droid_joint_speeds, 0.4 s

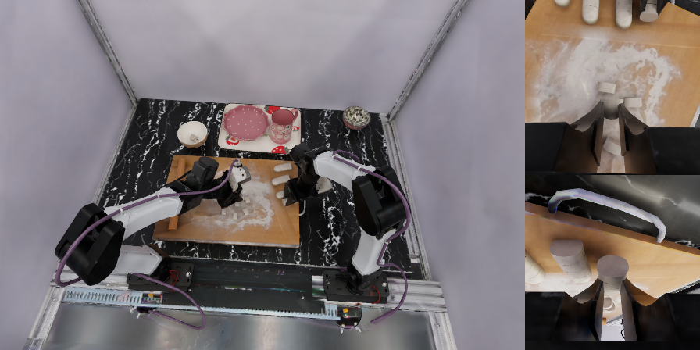R joints 29 106 69 -53 -8 98, 262 -93 46, -6 13 -99, -94 -35 1, 18. L joints -33 75 35 -1 26 20, 247 76 98, 34 -73 -59, -91 -42 0, 17. Camera -162 1 934, 51 0 -86, 4 -100 2

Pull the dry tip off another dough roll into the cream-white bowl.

[0.05, 0.01, 0.02, 0.00, -0.01, 0.05, 1.00, 0.40, 0.22, 0.29, -0.15, 0.10, 0.12, 1.00]
